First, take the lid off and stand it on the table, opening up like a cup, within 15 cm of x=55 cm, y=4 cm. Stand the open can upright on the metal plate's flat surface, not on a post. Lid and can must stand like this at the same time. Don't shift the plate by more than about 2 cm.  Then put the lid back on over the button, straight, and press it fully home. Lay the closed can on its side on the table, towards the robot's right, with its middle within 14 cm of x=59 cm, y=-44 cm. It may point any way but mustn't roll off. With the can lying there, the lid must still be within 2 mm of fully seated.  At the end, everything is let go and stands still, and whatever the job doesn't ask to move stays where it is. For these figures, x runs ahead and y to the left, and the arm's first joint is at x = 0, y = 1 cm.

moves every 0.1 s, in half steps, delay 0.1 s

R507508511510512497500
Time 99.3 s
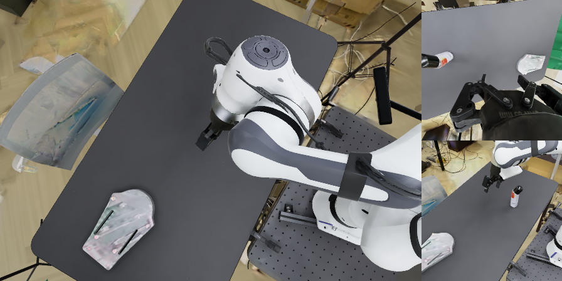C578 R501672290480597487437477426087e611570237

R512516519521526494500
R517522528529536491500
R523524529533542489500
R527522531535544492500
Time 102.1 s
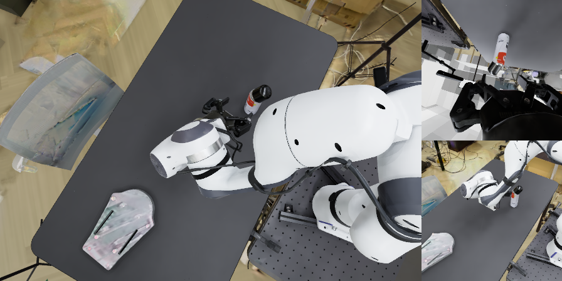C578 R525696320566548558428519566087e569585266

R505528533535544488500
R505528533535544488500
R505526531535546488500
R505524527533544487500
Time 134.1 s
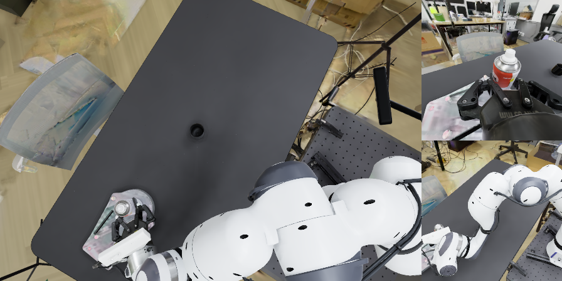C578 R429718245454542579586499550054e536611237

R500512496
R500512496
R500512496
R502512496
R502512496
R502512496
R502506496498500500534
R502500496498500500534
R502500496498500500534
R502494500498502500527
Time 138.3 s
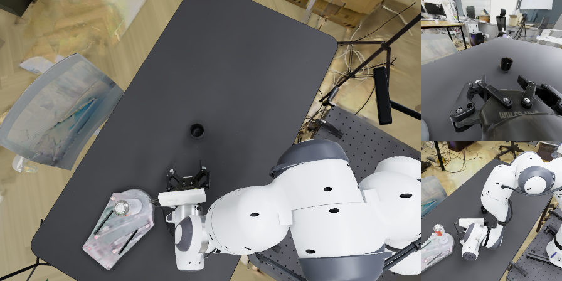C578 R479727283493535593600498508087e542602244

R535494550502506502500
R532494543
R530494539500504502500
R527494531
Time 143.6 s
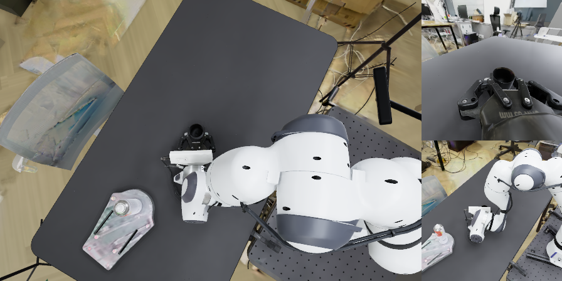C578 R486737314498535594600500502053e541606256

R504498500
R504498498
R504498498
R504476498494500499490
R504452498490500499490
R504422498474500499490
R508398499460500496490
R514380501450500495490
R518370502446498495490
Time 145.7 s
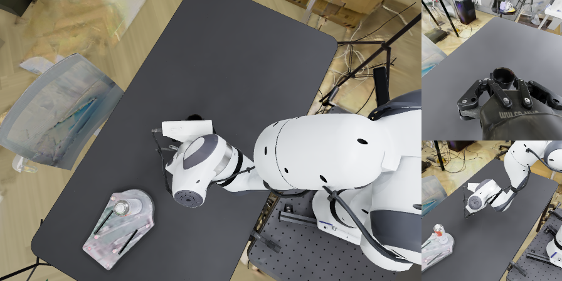C578 R486713313499567574600500502053e567583256

hold
hold
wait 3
R487498485485504505490
R477494471471506511490
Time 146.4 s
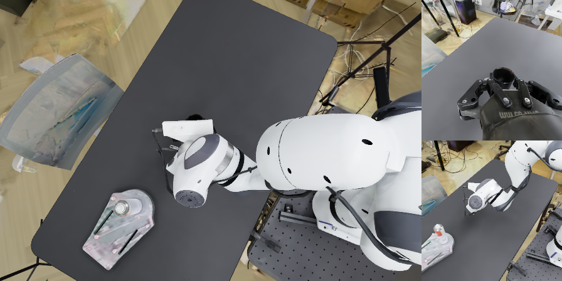C578 R487712313498567574600500502053e568582256

R465484464460506516490
R459476464456506520490
R459474464454508521490
R462478462454508519490
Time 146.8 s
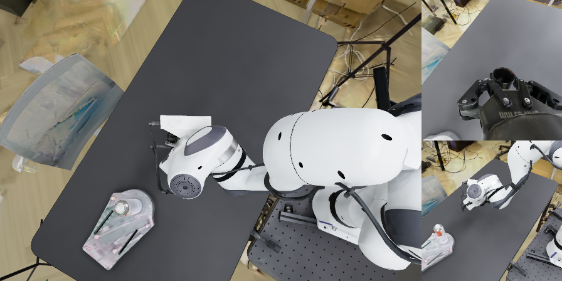C578 R483712307496580560600507498053e571580256

R462482460454508519490
R464484456454506519490
R466486454454506517490
R468488455454506517490
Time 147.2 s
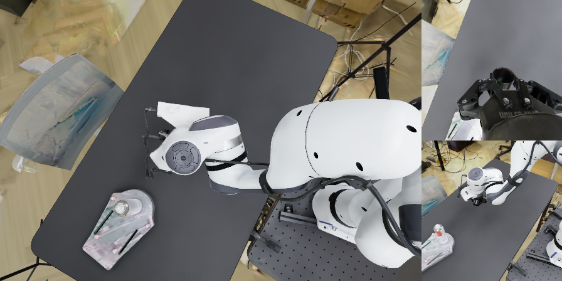C578 R476708300487593535598518488053e576579257

R471488453452504517490
R471488451452502517490
R471488451452502515490
R469490451452500515490
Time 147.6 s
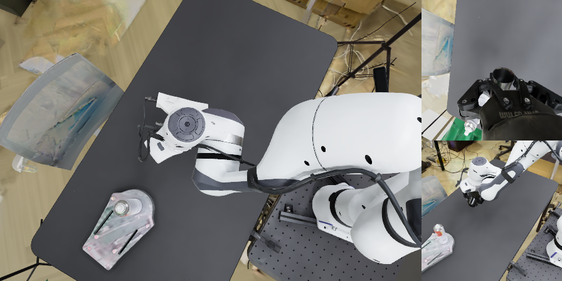C578 R470705293478597510595523480053e578578259

R465490450450500515490
R461490448448498513490
R457490445444496512490
R452490443442494512490
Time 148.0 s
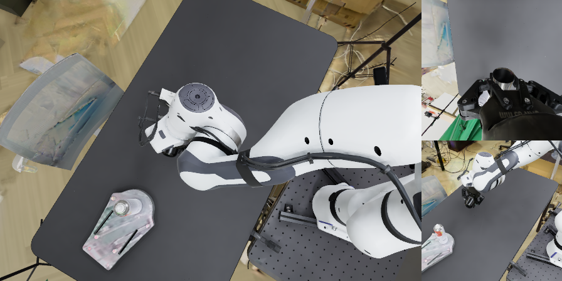C578 R467702287470595491593526473053e579578260

R448488442440494514490
R446488442440492514490
R444486442438492516490
R444482442438492516490
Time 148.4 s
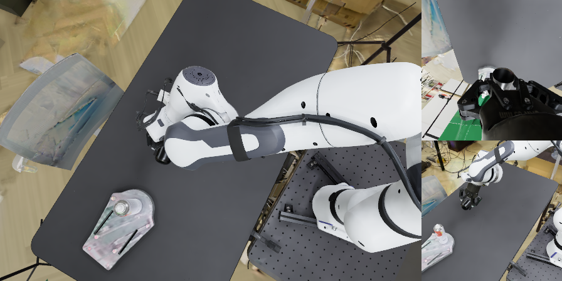C578 R462700279463586464591525466053e579581269

R444480442438494518490e483558593
R444478442438494518490e481564592
R446476442438494518490
R446476442438494518490
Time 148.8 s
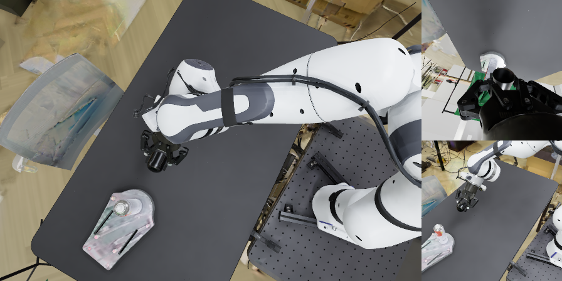C578 R456698272458570442589522461053e578587280

R445474444436494518490
R447474446436494520490
R447474448436494520490
R447474450436494520490
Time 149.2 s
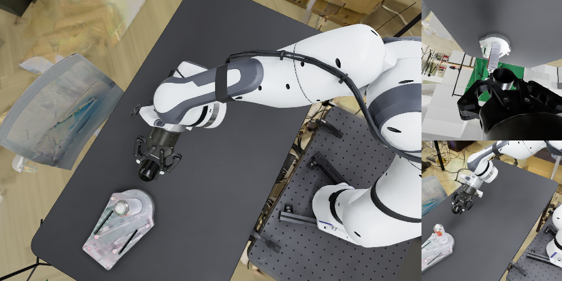C578 R451695264454548425588517457053e576596290

R449472451436494520490
R449472451436494520490
R451472453436494520490
R451474453438496520490
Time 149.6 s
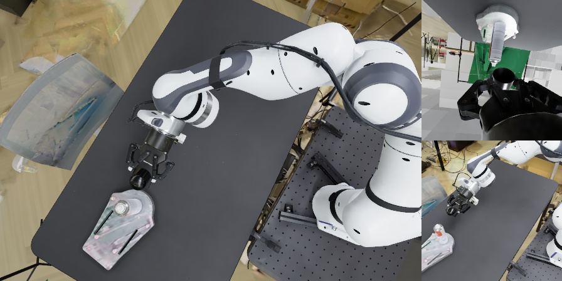C578 R445691257452522415588512454053e574609300

R450476455438496520490
R451478453438496520490
R449482449440494518490
R449488447442494518490
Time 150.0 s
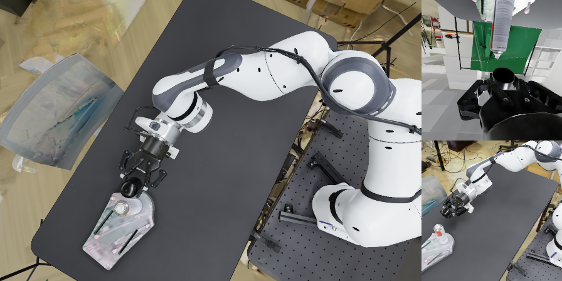C578 R439687250452493413587506452053e571625307

R458496460456494514490
R464502460467496511490
R467504465475496508490
R473502465481496506490
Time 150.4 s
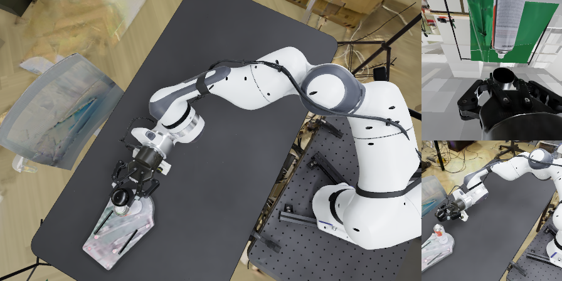C578 R434685244453473416587502451053e566638308

R478504464485494505490
R481506468487494505490
R485510470492494503490
R487512471492494503490
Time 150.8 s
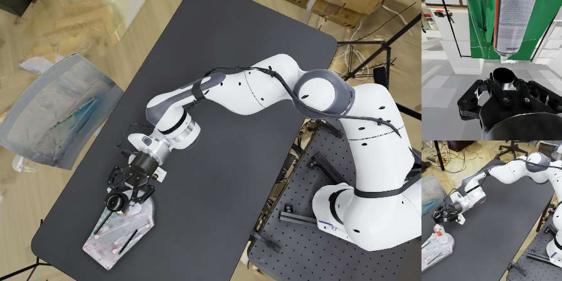C578 R431684241454468417587500451053e563643308

R487512471494494501490
R487514471494494501490
R489514473496496502490
R492514477496496502490
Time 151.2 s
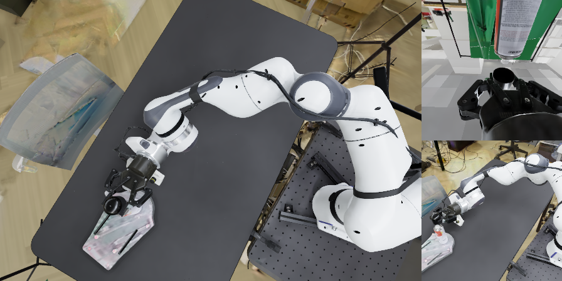C578 R430684239454467418587500451053e562644307

R494514481
R496514483
R495514485
R496514483
R495514485
